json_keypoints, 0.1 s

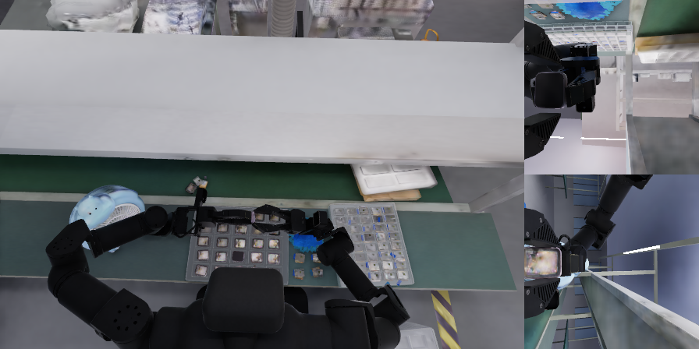R 332 -18 210, 0 96 28, 100 1 -1, 39. L 334 4 202, 0 -100 4, 0 4 100, 59. Camera 68 -34 1157, 41 0 -91, 3 -100 1
{"right": {"points": [332.7, -132.7, 175.8, 302.9, -17.8, 210.1, 361.5, -17.4, 209.7]}, "left": {"points": [333.9, 124.2, 197.4, 333.7, 5.8, 241.6, 333.5, 2.8, 162.3]}}

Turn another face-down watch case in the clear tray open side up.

{"right": {"points": [329.8, -142.0, 184.4, 305.2, -23.8, 204.6, 353.4, -23.5, 204.4]}, "left": {"points": [330.0, 141.9, 212.0, 329.4, 18.8, 240.8, 329.8, 26.1, 161.3]}}
